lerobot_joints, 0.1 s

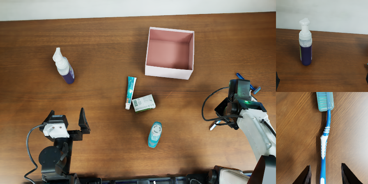R joints -11 79 39 -38 12 38, 242 -334 56, 19 -24 -95, -76 -65 1, 34. L joints 1 1 1 -8 2 -4, 242 246 175, 99 -1 -14, 0 -100 9, 98. Camera 20 25 910, 36 -2 -93, -4 -100 0
{"right_j1.pos": -11.3, "right_j2.pos": 78.7, "right_j3.pos": 39.3, "right_j4.pos": -37.6, "right_j5.pos": 11.8, "right_j6.pos": 38.0, "right_grip.pos": 35, "left_j1.pos": 1.2, "left_j2.pos": 1.0, "left_j3.pos": 1.4, "left_j4.pos": -8.2, "left_j5.pos": 2.4, "left_j6.pos": -3.9, "left_grip.pos": 99}

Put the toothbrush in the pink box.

{"right_j1.pos": -11.4, "right_j2.pos": 79.0, "right_j3.pos": 40.9, "right_j4.pos": -37.8, "right_j5.pos": 12.7, "right_j6.pos": 38.5, "right_grip.pos": 34, "left_j1.pos": 1.2, "left_j2.pos": 1.0, "left_j3.pos": 1.4, "left_j4.pos": -8.2, "left_j5.pos": 2.4, "left_j6.pos": -3.9, "left_grip.pos": 99}
